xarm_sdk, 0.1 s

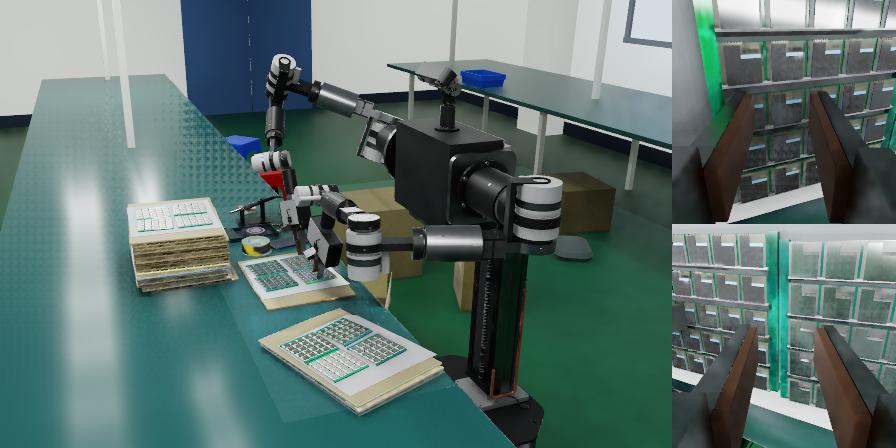R 364 -235 63, -5 34 -94, 13 -93 -35, 22. L 344 -133 31, 5 -34 -94, 13 -93 35, 22. Camera 938 1681 882, -32 -88 -34, -94 34 0
right.set_servo_cartesian([364.0, -234.6, 62.9, -159.7, 0.1, 8.0])
right.set_gripper_position(257)
left.set_servo_cartesian([344.3, -132.8, 31.1, 159.8, 0.0, 7.7])
left.set_gripper_position(258)

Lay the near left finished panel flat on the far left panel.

right.set_servo_cartesian([363.8, -234.7, 63.0, -159.7, 0.1, 8.0])
right.set_gripper_position(262)
left.set_servo_cartesian([343.5, -129.9, 29.2, 159.9, 0.0, 7.7])
left.set_gripper_position(267)
